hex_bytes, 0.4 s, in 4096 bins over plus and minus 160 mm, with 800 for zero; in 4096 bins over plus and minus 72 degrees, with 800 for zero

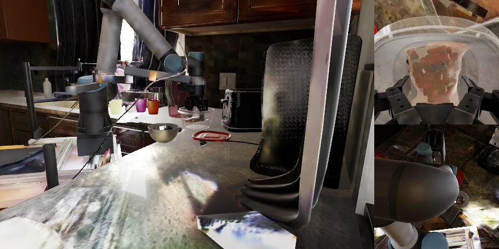R 45 241 1214, 0 100 0, -67 0 74, 70. Camera 294, 0 22 97, 100 -1 0

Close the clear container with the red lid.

7FC7F96E97FF8018002D7
